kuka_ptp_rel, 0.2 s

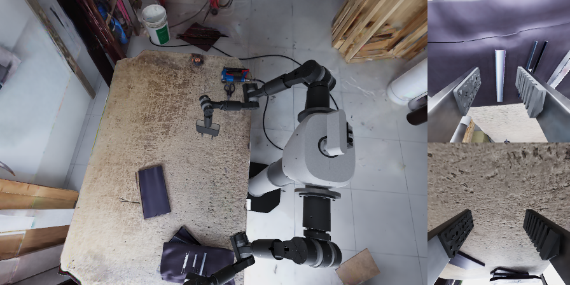R joints -55 89 69 -85 25 112 123, 530 -144 119, 1 18 -98, -100 10 1, 62. L joints -115 -80 65 -96 -9 128 -63, 429 650 113, -2 -18 -98, 100 -9 0, 43. Camera 419 311 1436, 5 -30 -95, -99 -16 0

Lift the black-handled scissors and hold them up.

R: PTP_REL {A1 -5.54, A2 -4.45, A3 9.73, A4 -3.00, A5 0.92, A6 2.09, A7 -10.70}
R: GRIP(62.4)
L: GRIP(43.8)
